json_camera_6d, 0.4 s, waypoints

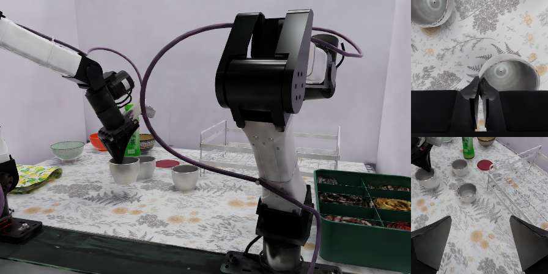R 117 -69 828, -62 -1 78, 77 -14 62, 86. L -232 59 954, 36 81 47, 61 19 -77, 3. Camera 374, 0 -97 -23
{"right": {"position": [0.117, -0.069, 0.828], "rotation": [-0.100, -0.991, -0.094, 0.775, -0.137, 0.617], "gripper": 0.086}, "left": {"position": [-0.232, 0.059, 0.954], "rotation": [0.711, -0.562, 0.422, 0.606, 0.186, -0.773], "gripper": 0.003}}

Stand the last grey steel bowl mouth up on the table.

{"right": {"position": [0.117, -0.072, 0.828], "rotation": [-0.097, -0.990, -0.100, 0.777, -0.138, 0.614], "gripper": 0.086}, "left": {"position": [-0.232, 0.059, 0.954], "rotation": [0.709, -0.570, 0.414, 0.603, 0.187, -0.775], "gripper": 0.000}}
